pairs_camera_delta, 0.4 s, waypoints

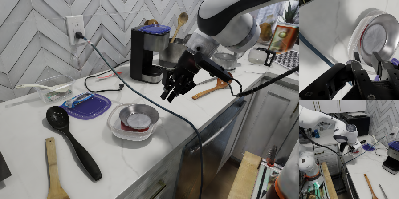R 60 -8 667, -52 81 29, -77 -30 -56, 25. Camera 468, 6 -85 -53

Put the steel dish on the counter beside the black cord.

position x=-32 y=+48 z=+19 rotation rx=+0.0 ry=+0.2 rz=-0.1 grip=-1
